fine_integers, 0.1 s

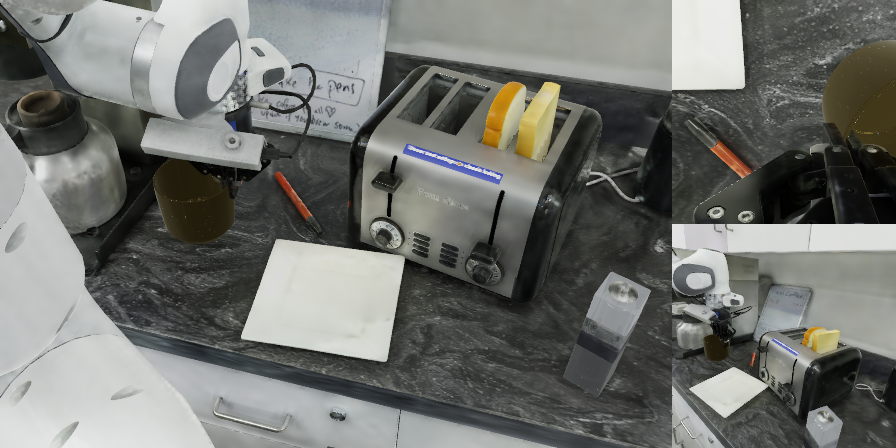R 458 87 97, 13 6 -99, -9 99 5, 5. Camera -210 -244 700, 71 19 -68, 26 -96 0
45810,8709,9738,-1287,30051,879,455

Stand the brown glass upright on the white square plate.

45587,8792,12634,-1291,30067,876,0
